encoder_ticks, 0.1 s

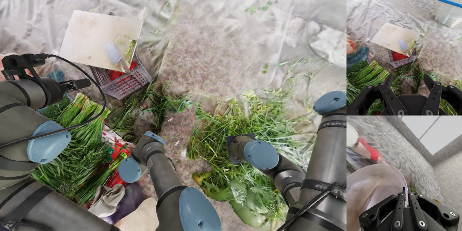R joints -134 -67 -133 -88 37 63, -71 -720 440, -70 -46 -55, -71 34 62, 8. L joints -45 -54 -111 -84 72 40, 373 365 615, 48 2 -87, 1 -100 -1, 88. Camera 142 -17 1049, 13 11 -99, -14 -98 -13
518,1291,531,1051,2467,2767,8,1537,1437,789,1089,2871,2507,88

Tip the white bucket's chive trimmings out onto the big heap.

564,1306,506,1167,2507,2643,0,1537,1437,789,1089,2871,2507,88
